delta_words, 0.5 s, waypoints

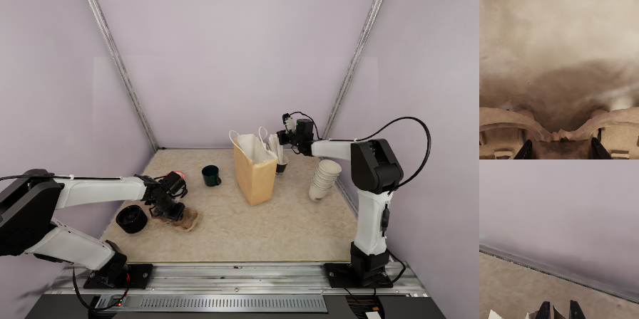R 216 437 742, -36 26 90, 93 -1 37, 17. L -277 632 369, 4 98 17, 96 1 -28, 44. Camera 663, 0 64 77, 100 0 0

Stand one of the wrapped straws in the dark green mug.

R up 3 away 1 tipaway 0 close 12 L right 3 up 4 tipaway 0 close 5
